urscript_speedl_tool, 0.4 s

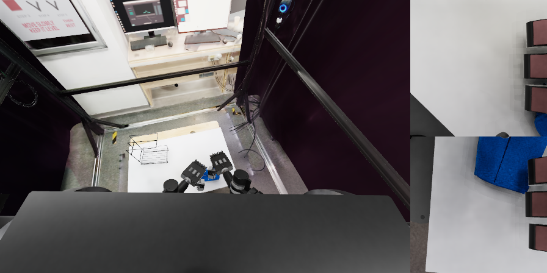R 66 982 287, -75 66 6, 52 54 66, 51, tips -24 92 160, -26 140 167, -31 162 143, -30 185 120. L -57 1003 223, 73 66 -19, 30 -55 -78, 50, tips -22 -99 157, -26 -147 162, -32 -171 139, -32 -189 112. Base. Camera 1047, -1 86 51, 100 1 0

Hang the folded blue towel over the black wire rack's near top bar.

speedl(in_tool([-0.050, -0.021, -0.017, -0.02, 0.03, 0.03]), a=5) # right
rq_move(145) # right
set_thumb([0.000, 0.000, 0.000]) # right
set_index([0.000, 0.000, 0.000]) # right
set_middle([0.000, 0.000, 0.000]) # right
set_ring([0.000, 0.000, 0.000]) # right
speedl(in_tool([0.017, 0.005, -0.006, 0.00, 0.00, 0.00]), a=5) # left
rq_move(151) # left
set_thumb([0.000, 0.000, 0.000]) # left
set_index([0.000, 0.000, 0.000]) # left
set_middle([0.000, 0.000, 0.000]) # left
set_ring([0.000, 0.000, 0.000]) # left
set_base([0.000, 0.000, 0.000])
